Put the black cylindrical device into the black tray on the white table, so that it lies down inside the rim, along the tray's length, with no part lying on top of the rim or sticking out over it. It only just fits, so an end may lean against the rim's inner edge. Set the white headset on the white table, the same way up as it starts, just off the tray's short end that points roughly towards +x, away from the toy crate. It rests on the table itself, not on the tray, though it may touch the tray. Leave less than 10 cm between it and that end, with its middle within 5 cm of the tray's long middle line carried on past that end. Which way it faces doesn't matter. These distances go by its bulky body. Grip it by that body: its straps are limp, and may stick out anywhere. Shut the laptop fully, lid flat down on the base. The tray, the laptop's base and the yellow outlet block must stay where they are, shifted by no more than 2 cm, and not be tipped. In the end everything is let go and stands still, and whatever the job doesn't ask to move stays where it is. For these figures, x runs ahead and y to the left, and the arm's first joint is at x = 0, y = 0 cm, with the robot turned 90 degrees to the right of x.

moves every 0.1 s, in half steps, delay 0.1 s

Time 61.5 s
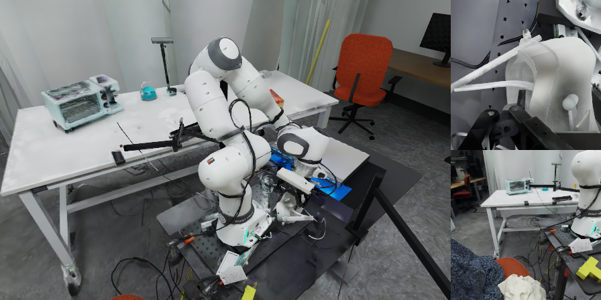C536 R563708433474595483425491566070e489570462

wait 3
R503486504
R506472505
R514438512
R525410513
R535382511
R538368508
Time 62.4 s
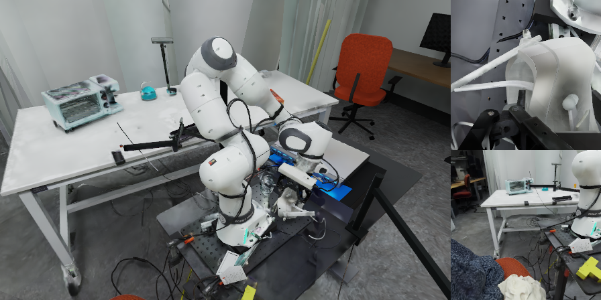C536 R565699435473595485425489565070e484570460

R539360502
R539356495494504499490
R537354490494504499490
R536354487494504499490e476516503
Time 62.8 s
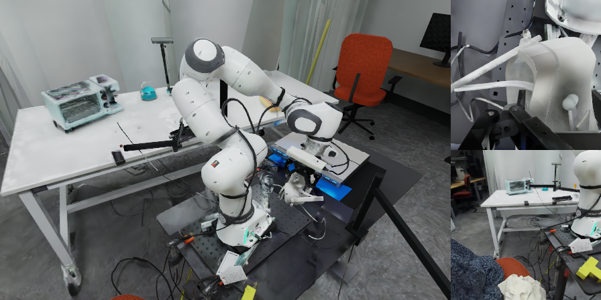C536 R570680437473595485424489564070e478571457

R534352486494504499490e487512504
R535352484494504499490
R526390484494504499490
R518428482494504499490
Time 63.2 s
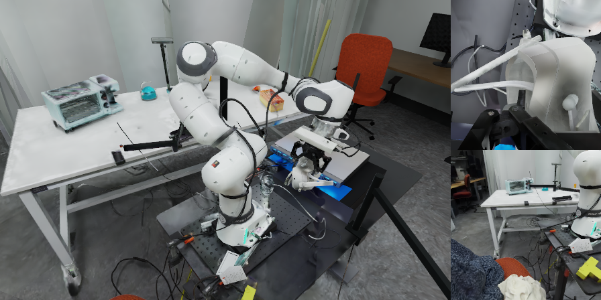C536 R574662437474596485424490564070e475572457

R510460480493504501490
R506474479493504501490
R506476479493506501490
R506476479495506502490
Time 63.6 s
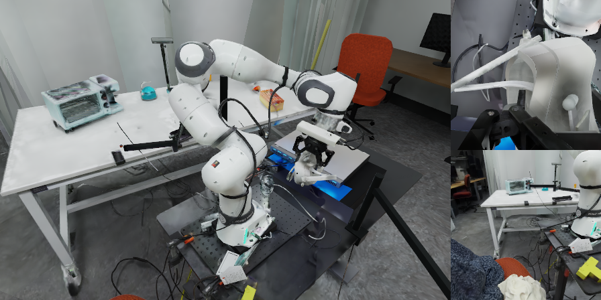C536 R574660437475596485424490564070e475572457

R506480483495506502490
R507484490
R504492497
R501496503
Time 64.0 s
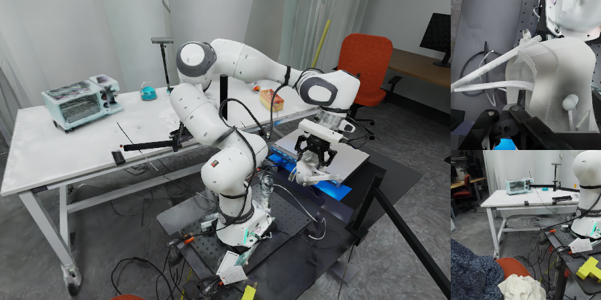C536 R575657434474595483426492566070e476572458

R498500504
R498502504
R499502502
R499502502
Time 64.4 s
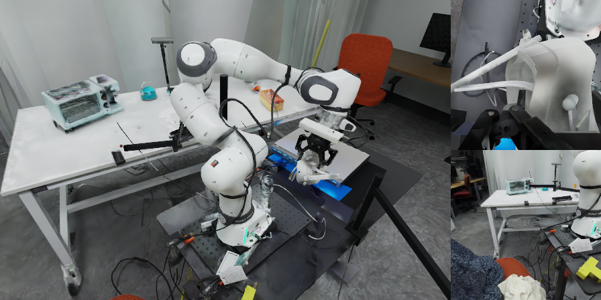C536 R575656434474595483426492567070e476572458

R499502502
R499504502
R499504502
R499502502
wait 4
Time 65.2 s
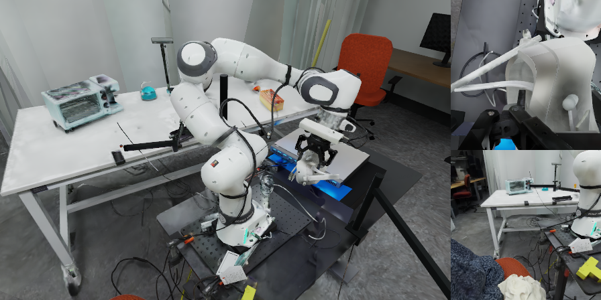C536 R575657435473595483426491566070e476572458

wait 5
R504500497e500500500
R508498488499508497490e505500503
R516494477500518496490e512498506
R525488461499530493490e526496511
R532484442500542491490e541494516
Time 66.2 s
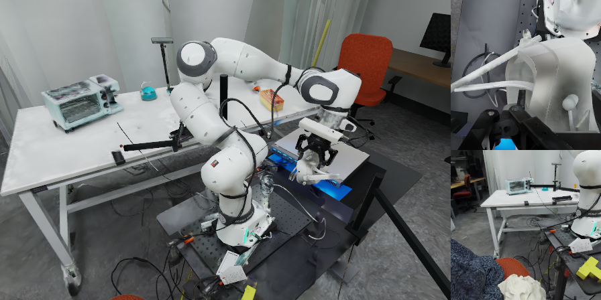C536 R576656434474595483429492570070e477572458

R539482423498554490490e556492522
R542478405498566490490e569490524
R543474389497576489490e579488525
R540470374497584487490e590486521
